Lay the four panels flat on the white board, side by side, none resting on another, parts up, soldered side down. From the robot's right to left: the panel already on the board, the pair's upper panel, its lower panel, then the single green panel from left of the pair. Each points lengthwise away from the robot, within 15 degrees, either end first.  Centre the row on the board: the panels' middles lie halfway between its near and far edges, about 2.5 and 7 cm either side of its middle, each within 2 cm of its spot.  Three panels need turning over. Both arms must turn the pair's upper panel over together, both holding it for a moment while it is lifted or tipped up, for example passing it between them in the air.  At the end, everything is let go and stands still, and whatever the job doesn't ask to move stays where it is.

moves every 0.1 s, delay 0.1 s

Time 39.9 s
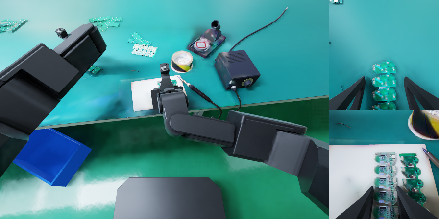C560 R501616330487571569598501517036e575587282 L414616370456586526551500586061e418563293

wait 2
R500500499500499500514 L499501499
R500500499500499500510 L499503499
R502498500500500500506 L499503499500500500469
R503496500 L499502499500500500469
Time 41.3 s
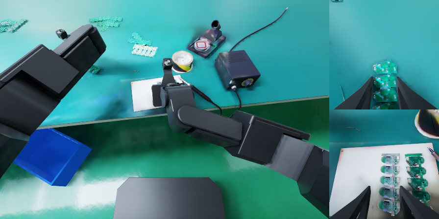C560 R499612329474574562597516520050e577590279 L414616370456586526551500586036e418564292

R503474507499499515514 L502486501504501497500
R504476507498499515500 L503483502506502495500
R504478506497499514500 L505478499510503491500
R506477509498499514500 L508476496513504488500
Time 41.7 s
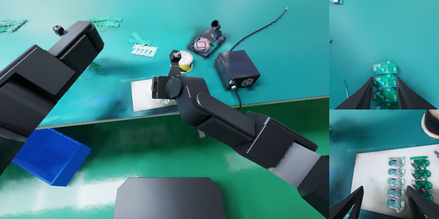C560 R498606330458572556591537521068e581592274 L416612370462587530552493585036e416565290

R505476510498499515500 L517476493515505487500
R507478511498500514500 L523475491515505487500
R506479512498499514500 L529476491515506487500
R505479513498499514500 L528476491516506488500
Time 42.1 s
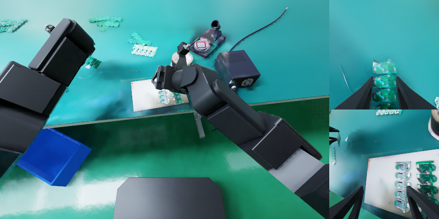C560 R498600332442565549581555522068e583594270 L423605367480586547553469579036e411573280

R506481515497500514500 L529480489515505487500e511533474
R505484515496500514500 L533482489514506486500e518535475
R504486516496500514500 L538485489515506485500
R500485515496500514500 L535485489515505486500
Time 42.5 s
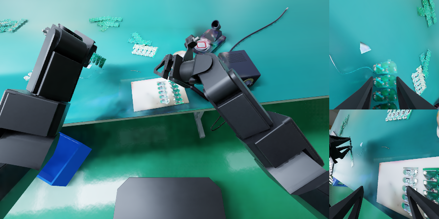C560 R499594336429556543568571520068e584596267 L433599362498577563551446567036e414585270

R499486516496500514500 L533486488514505486500
R498486516497499514500 L533485489514505486500
R498489516496500514500 L532486488514504486500
R497490516495500514500 L532488488514504486500
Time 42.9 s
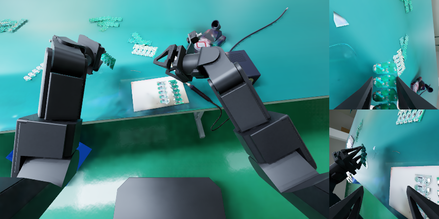C560 R497590340418543538552584516068e581597266 L446595358517562576543426551036e424597260

R493491514495499514500 L532489488514504486500
R491492513496499514500 L531490488513504487500
R489492509496499514500 L531490489513504487500
R488493506495499514500 L531491489513504486500
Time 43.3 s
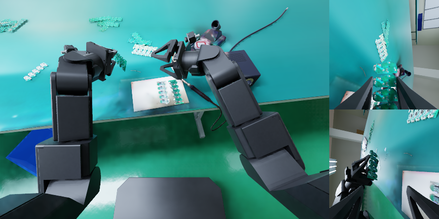C560 R494588344410529533534593511068e575599266 L459591354533542585530410533036e437606249

R488495502495499514500 L530493490512503486500
R489496501496499513500 L527496492511503488500
R494497501498500508500 L518497495507502492500
R496496501498500508500 L514500498505501493500e506502490
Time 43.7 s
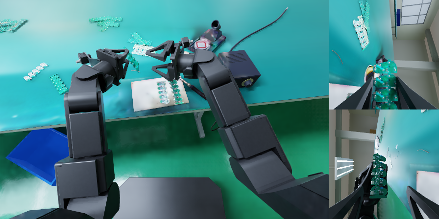C560 R488588344405515529518598505068e569601264 L471588350544520588515402515036e449610240

R497492501498500509500 L514498499507502492500e502502491
R496494501498500508500e498500499 L514504498505503495500
R497494501499500506500e501499501 L513507499502502496500
R499497501500500503500 L514503501502502496500
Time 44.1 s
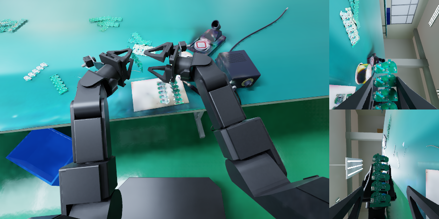C560 R486587343404506527506600501068e566602262 L474586350546507588506400505036e451611236

R497496500500499504500 L513501502503502496500e496500499
R497497499499500504500 L511502502503502496500e492499500
R497496500499500504500 L511506501501503499500
R495493499500500503500e503498503 L504506501
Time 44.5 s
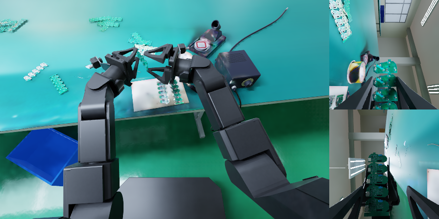C560 R485588342404503526503600500068e566603262 L478585350548499588499400500036e451611236

R496493500e506497505 L503503500
R497494499 L503501500e491499501
R502492501 L503501500e491499501
R503492503 L502502500
